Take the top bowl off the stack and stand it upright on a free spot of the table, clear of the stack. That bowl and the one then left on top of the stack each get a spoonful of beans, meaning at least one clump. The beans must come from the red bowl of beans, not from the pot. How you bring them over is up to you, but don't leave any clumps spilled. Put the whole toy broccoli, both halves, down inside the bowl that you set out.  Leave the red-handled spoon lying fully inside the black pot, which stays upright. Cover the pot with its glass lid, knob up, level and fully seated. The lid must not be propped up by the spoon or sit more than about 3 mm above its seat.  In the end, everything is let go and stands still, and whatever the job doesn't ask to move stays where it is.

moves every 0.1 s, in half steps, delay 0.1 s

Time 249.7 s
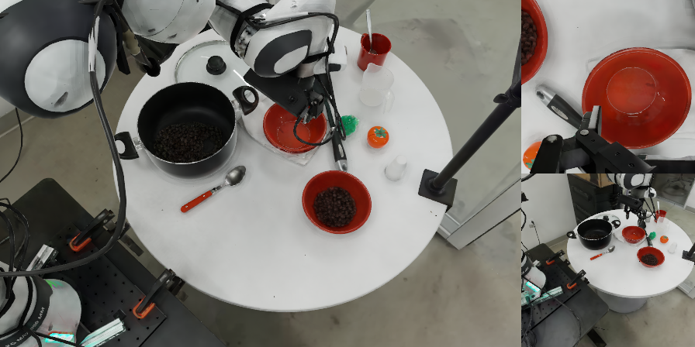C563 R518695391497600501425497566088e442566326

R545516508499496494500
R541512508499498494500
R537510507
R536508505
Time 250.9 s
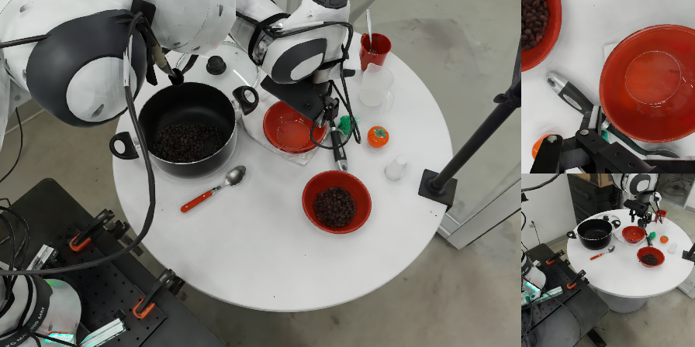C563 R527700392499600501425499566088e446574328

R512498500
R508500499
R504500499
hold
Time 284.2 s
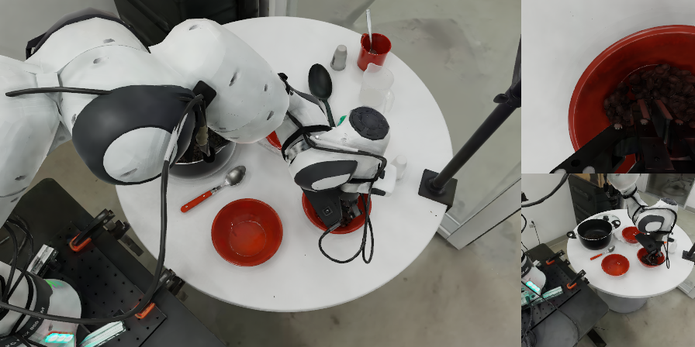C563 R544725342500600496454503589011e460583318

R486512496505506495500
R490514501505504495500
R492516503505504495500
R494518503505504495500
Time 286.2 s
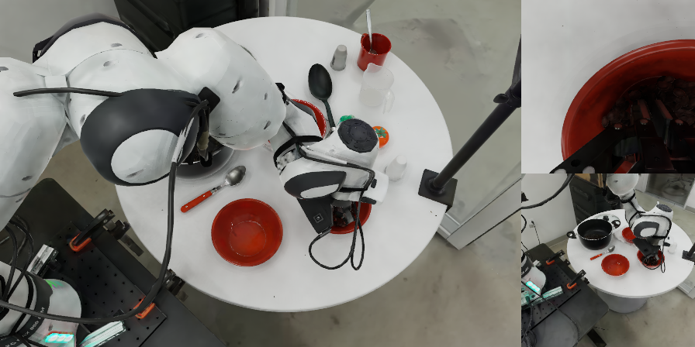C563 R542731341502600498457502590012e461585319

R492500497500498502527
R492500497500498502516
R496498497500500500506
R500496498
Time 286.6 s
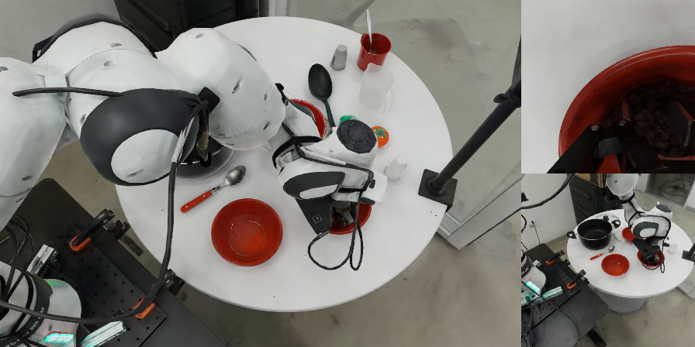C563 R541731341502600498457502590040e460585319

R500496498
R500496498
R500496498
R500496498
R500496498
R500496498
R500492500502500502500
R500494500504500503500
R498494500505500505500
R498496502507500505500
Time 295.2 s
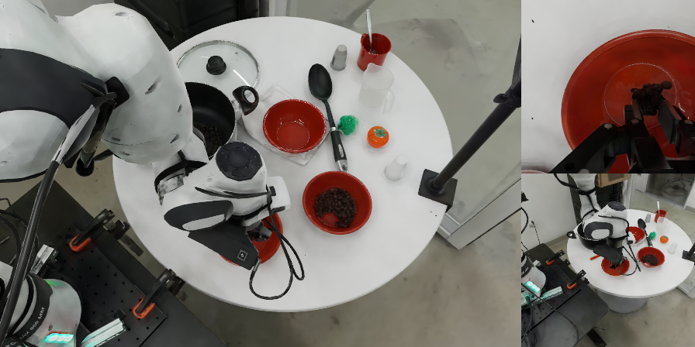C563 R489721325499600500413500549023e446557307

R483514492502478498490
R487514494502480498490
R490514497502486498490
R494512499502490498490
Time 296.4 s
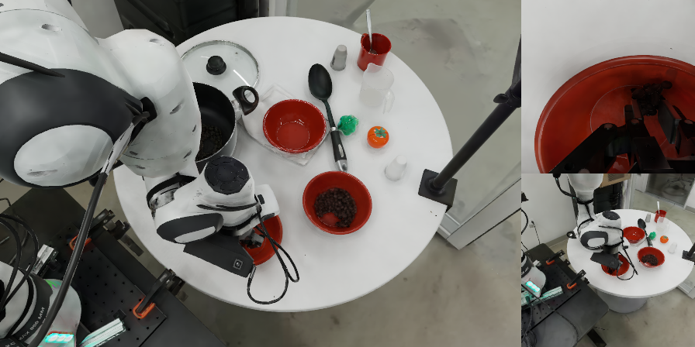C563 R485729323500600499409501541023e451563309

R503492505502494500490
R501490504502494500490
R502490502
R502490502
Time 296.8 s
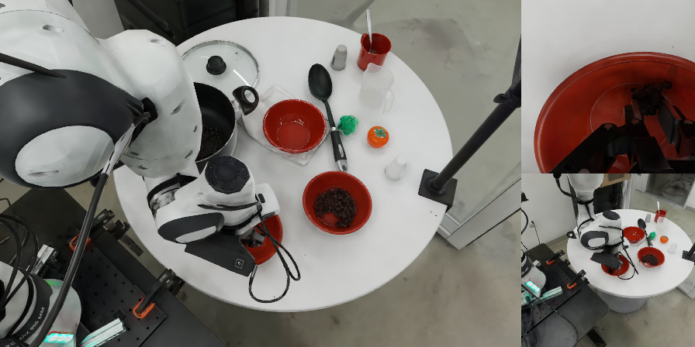C563 R486729324501600500408501539023e451563308

R500492502
R500492502
R498492502
R498492500
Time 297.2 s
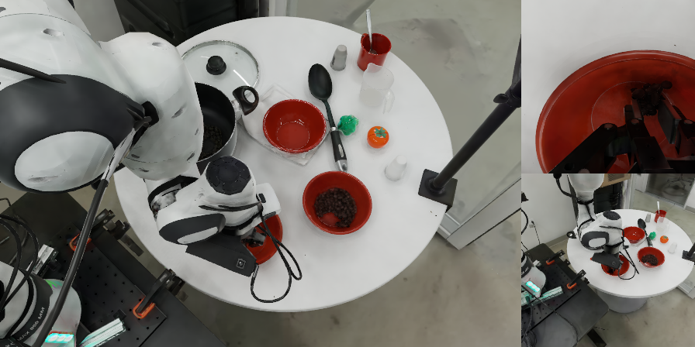C563 R486729324501600500408500538023e451563308

R496494499
R494496497
R492498497
R493500495
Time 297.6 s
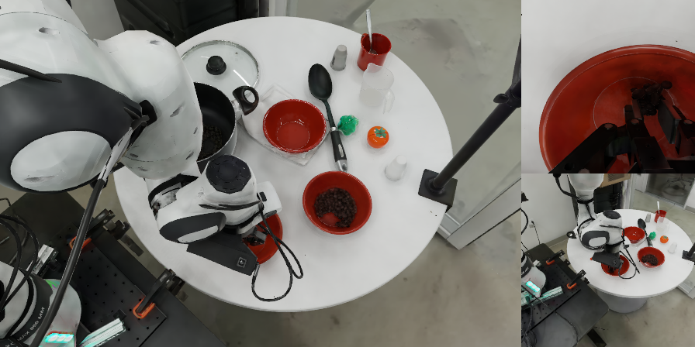C563 R487728325501600501408501538023e451562307

R492500497
R494498497
hold
hold
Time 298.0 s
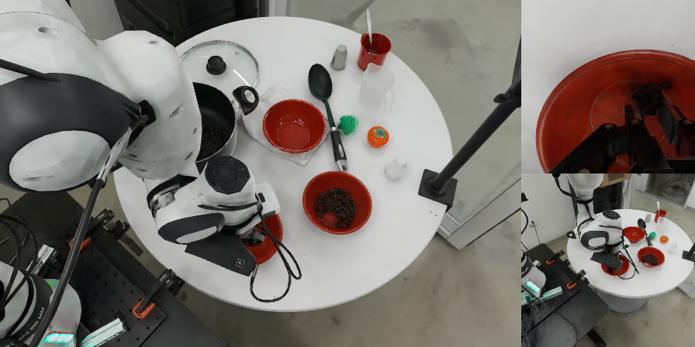C563 R486728324501600500408500538023e451562307

hold
hold
hold
hold
R502502500500500500530
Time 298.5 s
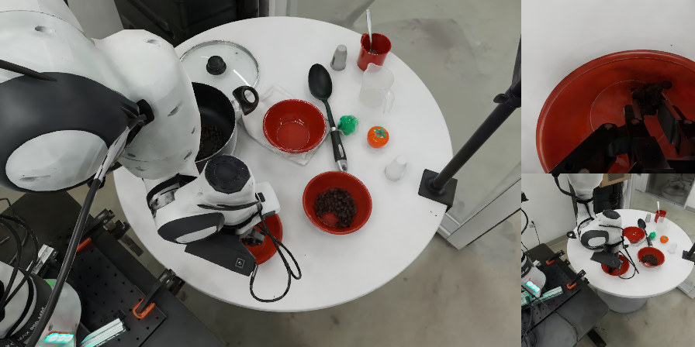C563 R486728324500600500408500538023e451562307

R502502500500500500530
R502502500500500500530
R502502500500500500521
R502502500500500500511
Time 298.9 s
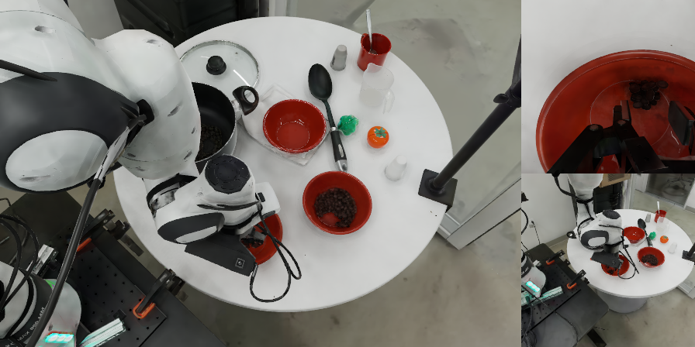C563 R486728324500600500408500538046e451562307

hold
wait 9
R502478500
R502454502
R530432516
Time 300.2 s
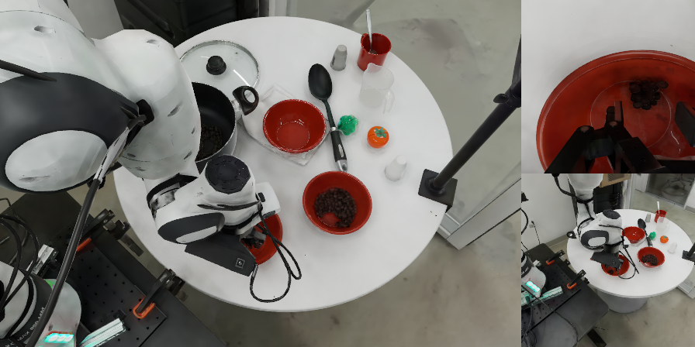C563 R486727324500600500408500538053e450561307

R559416528
R577426539
R587444544
R583466546
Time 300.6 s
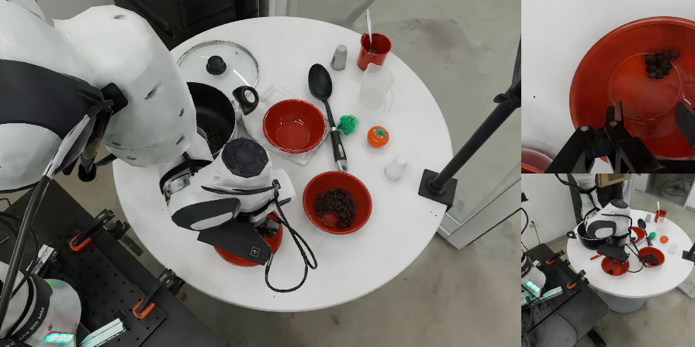C563 R494718328500600501408499538053e446556305

R581484545
R582494548
R584504548
R588510550
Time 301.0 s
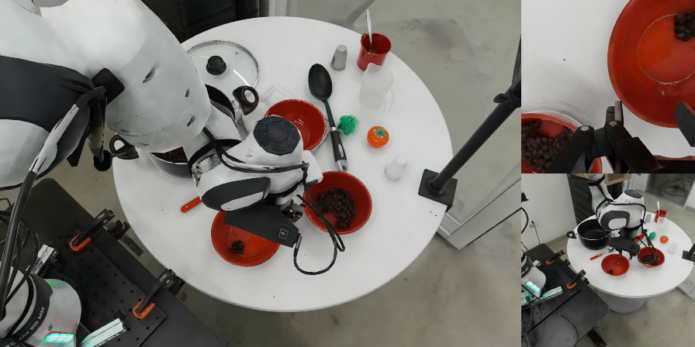C563 R506712334500600502407499537053e445556305

R590514551
R590516551
R592516553
R593516555
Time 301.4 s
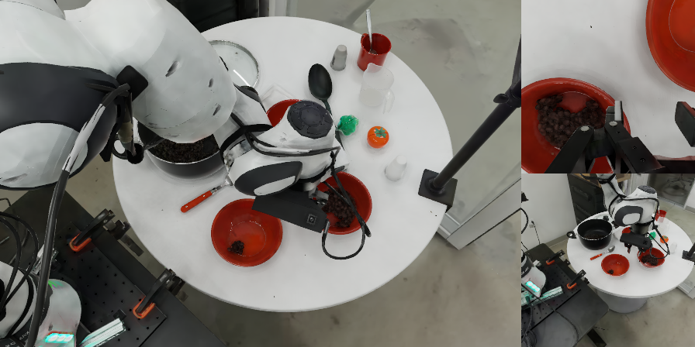C563 R519711340500600502407499537053e449560307

R591516555
R567518541
R559520538
R552520535
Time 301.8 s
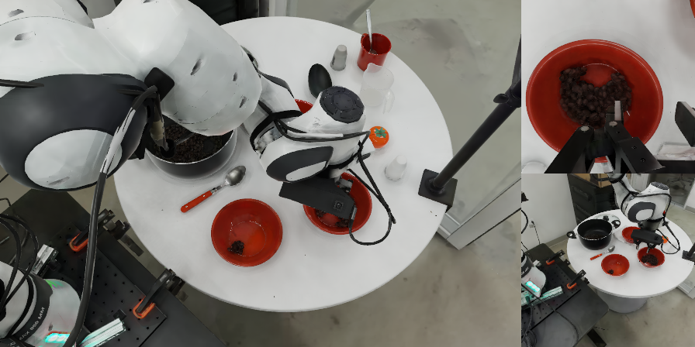C563 R530710346500600502407499537053e453566309

R552518535
R548516533
R542516530
R529516524
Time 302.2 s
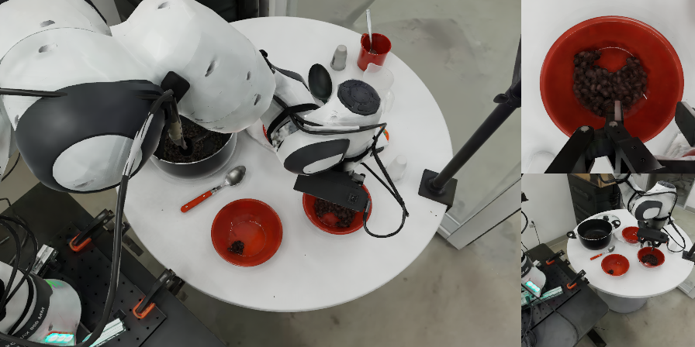C563 R537710349500600502407499537053e456570311

R523516521
R519516521
R519514521
R521514521
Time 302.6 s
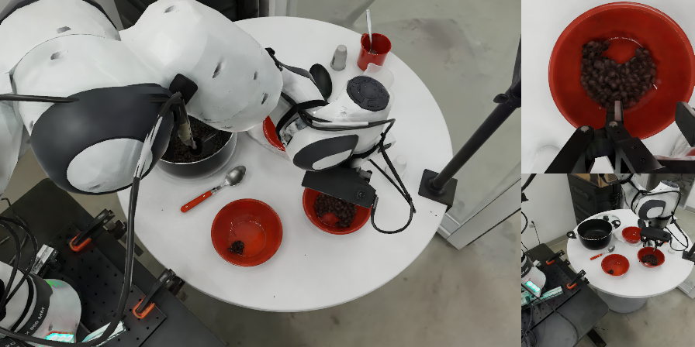C563 R540710351500600502407499537053e457572311

R521514521
R520516519
R514516516
R508516513
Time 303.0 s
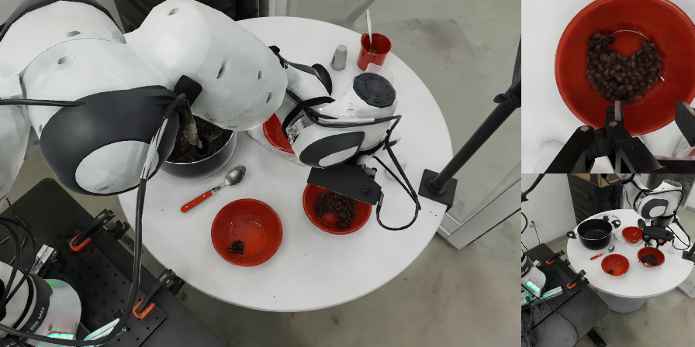C563 R543710352500600502407499537053e458574312

R504516513
R502514512
R503512510
R501510508
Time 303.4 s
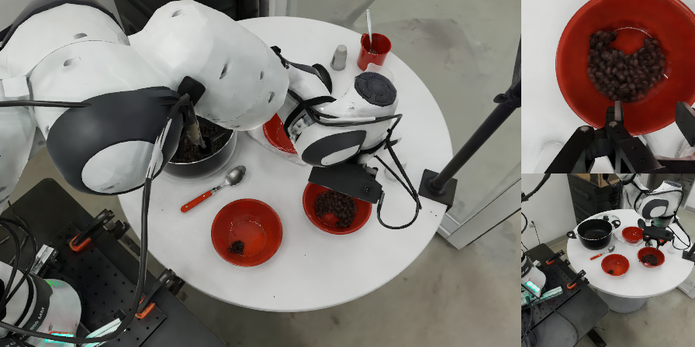C563 R543711353500600501407499538053e458575313

R501504504
hold
hold
R501496496
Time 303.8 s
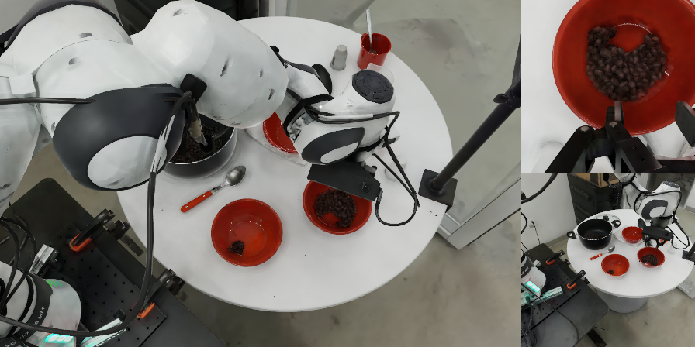C563 R544712354500600500408500538053e458576314

hold
hold
R496498499
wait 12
R493512477503498505500
R488526456505496511500
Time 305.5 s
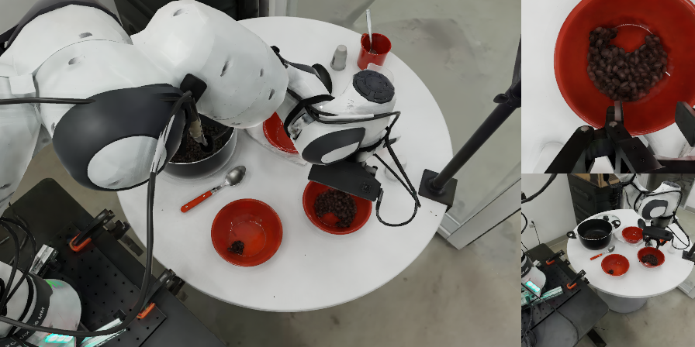C563 R544713354500600500408500538053e459576313

R487542436508496515500
R488550428510496515500
R491552436510496515500
R493544461509498511500
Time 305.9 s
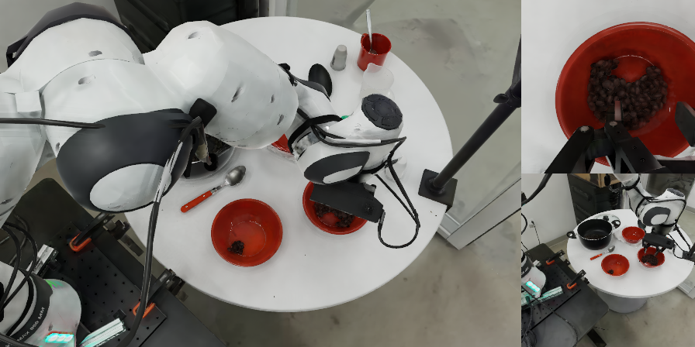C563 R541717344494600501407493536053e461577309

R496546483507498507500
R498546500507500505500
R499548506506500503500
R505544507506500501500
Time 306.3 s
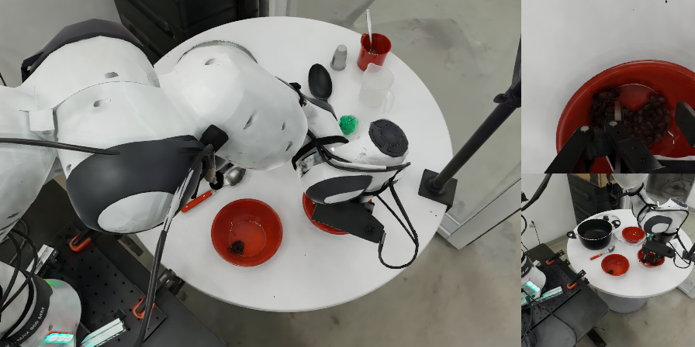C563 R540721338489599503407489535053e464578305

R513540508
R519538511506502499500
R523536511506502497500
R524534513506502497500
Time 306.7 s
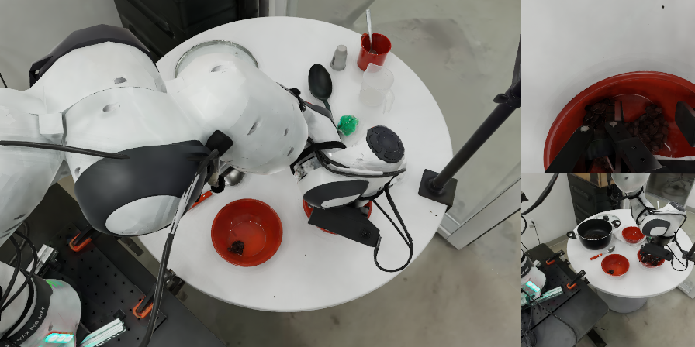C563 R538725337487599502407487534053e465580305

R524536513506502497500
R524538513507502495500
R524536513507502495500
R525530511507502495500
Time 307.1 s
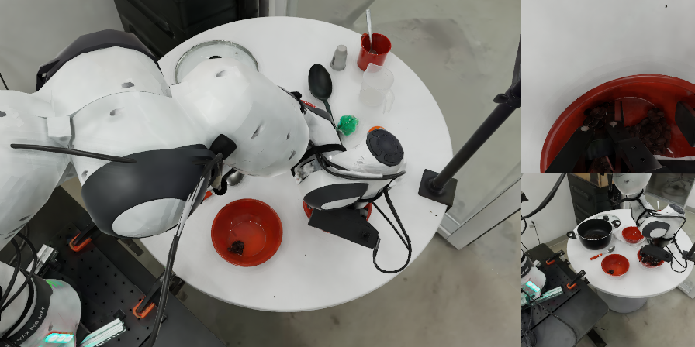C563 R537727337486599502407486534053e466582305

R527526512507502495500
R527522512507502495500
R526520514507502495500
R524520513505502495500
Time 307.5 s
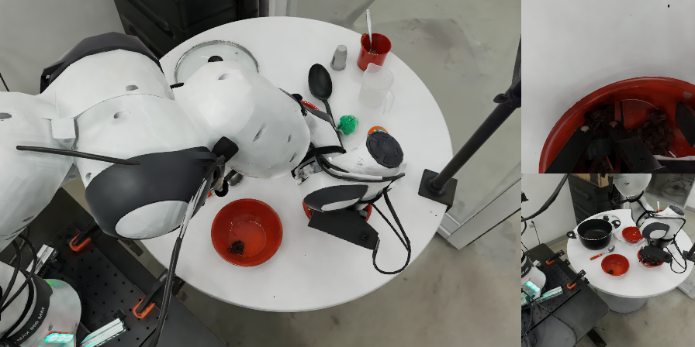C563 R538728337486599503407486534053e466583305

R521520511505502495500
R515516506
R508510503
R504504501
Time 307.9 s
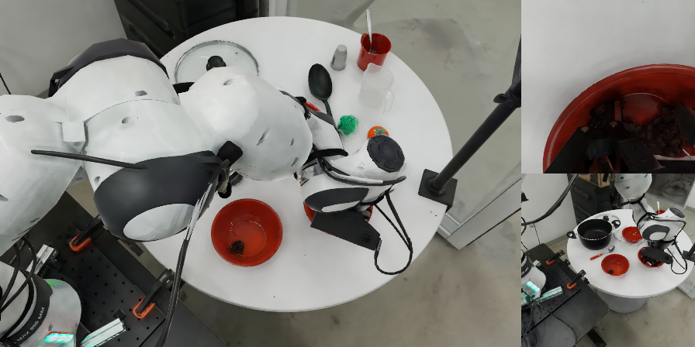C563 R540730339488599505407487535053e467585306

R500506498
R498506498
R498504498
R498504498
R498504498
R498504498498500500460
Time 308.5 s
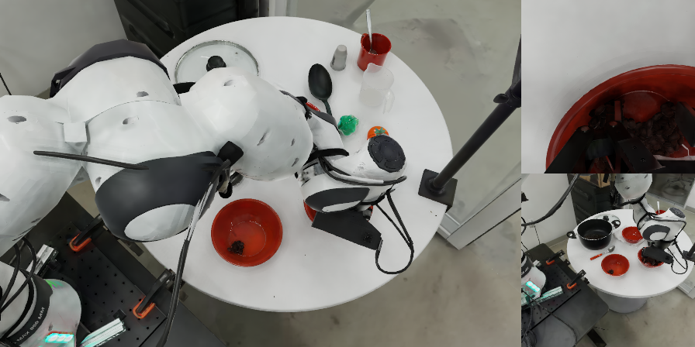C563 R541730339489599506407487535053e467586306

R496504497498500500460
R496504497498500500460
R498500498498500500461
R500496500500500500471
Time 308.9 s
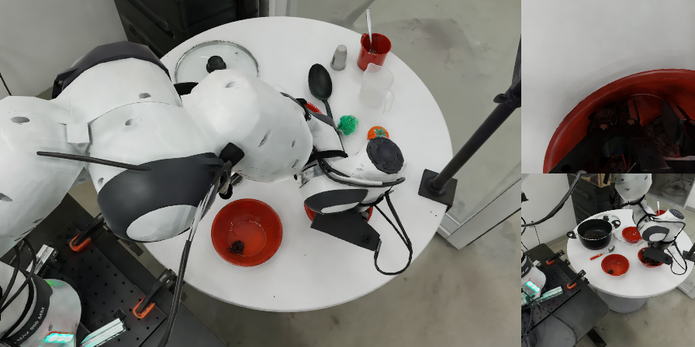C563 R540732339489599506407488535024e467586306

R500492500500500500482
R500492500500500500492
R500492500
R500492500
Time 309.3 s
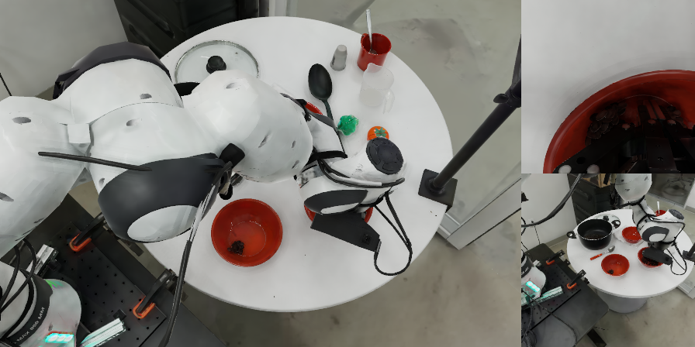C563 R541732339489599506407488535000e468587306

R498492500
R498492500
R496494499
R496494499
R496494497
R494488497
R494480499
R492474499
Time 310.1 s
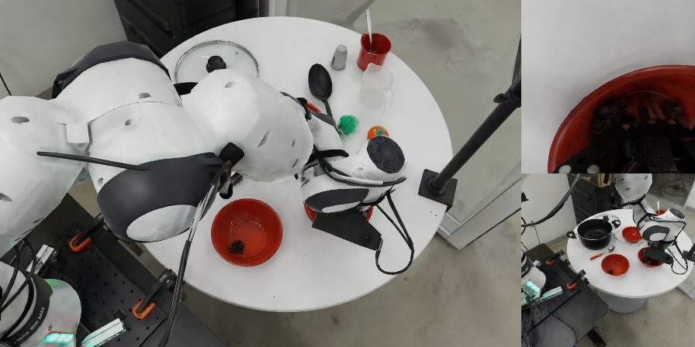C563 R542731339490599506407488535000e467586306

R488470496
R486462498496508501500
R484454498494518501500
R490454515492530499500
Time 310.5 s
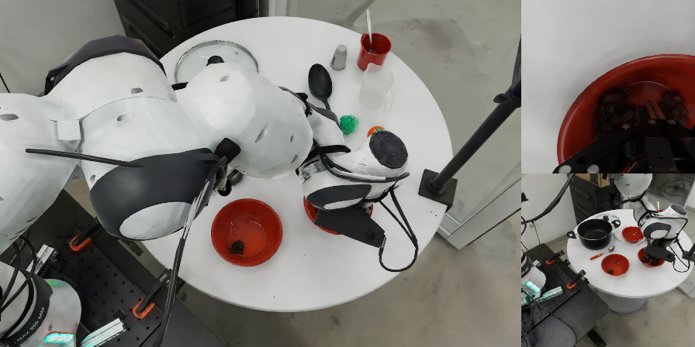C563 R543727340491599506407490536000e466584306

R496458530492538497500
R502468545493542495500
R506480547493540495500
R508488542492534497500
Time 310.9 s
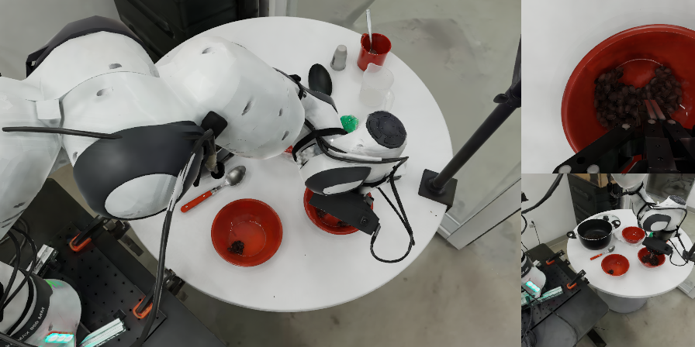C563 R544720345495600505414494551000e463580310

R513494536494528497500
R516498528494524497500
R515502522496522497500
R514506518496520499500
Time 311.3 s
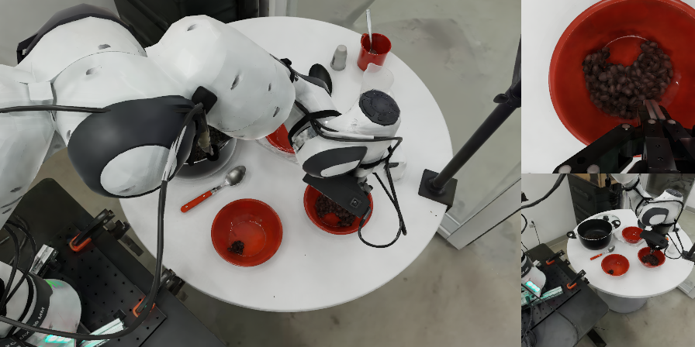C563 R545718351499600503422497562000e461580314

R512510516496516499500
R512512516496514499500
R512514516496514501500
R514514516496514501500
